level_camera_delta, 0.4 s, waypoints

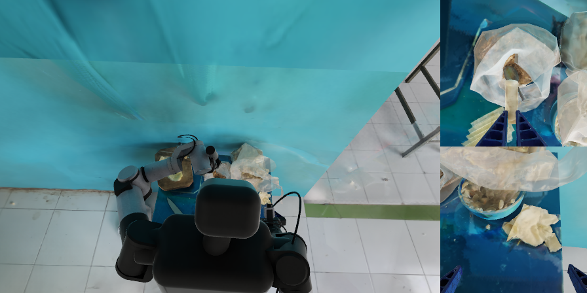R 234 1188 373, -8 56 82, 100 1 9, 103. L -12 1113 555, 15 94 32, 91 -26 32, 10. Camera 1277, 2 85 53, 100 -3 0

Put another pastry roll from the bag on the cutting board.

L404529511489505518497
